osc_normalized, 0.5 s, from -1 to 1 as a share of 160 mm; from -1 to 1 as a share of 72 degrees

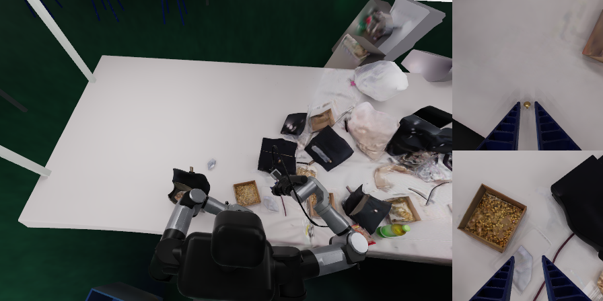R 400 -241 205, 36 35 -87, 71 -71 0, 36. L 214 -45 13, 16 13 -98, 62 -78 0, 21. Camera 18 12 1338, 46 2 -89, 7 -100 1

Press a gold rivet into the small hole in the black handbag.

[0.000, 0.000, 0.000, 0.000, 0.000, 0.000, 0.30, 0.000, 0.000, 0.000, 0.000, 0.000, 0.000, 1.00]
